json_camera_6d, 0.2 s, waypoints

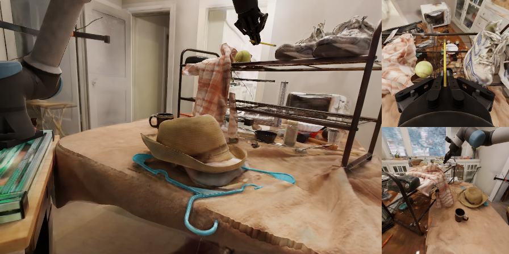R 235 -321 733, 43 72 54, 60 22 -77, 7. Camera 237, 7 -97 -22
{"arm": {"position": [0.235, -0.321, 0.733], "rotation": [0.672, -0.658, 0.340, 0.601, 0.216, -0.770], "gripper": 0.007}}

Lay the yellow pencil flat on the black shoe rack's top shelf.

{"arm": {"position": [0.293, -0.289, 0.769], "rotation": [0.677, -0.654, 0.336, 0.598, 0.223, -0.770], "gripper": 0.000}}
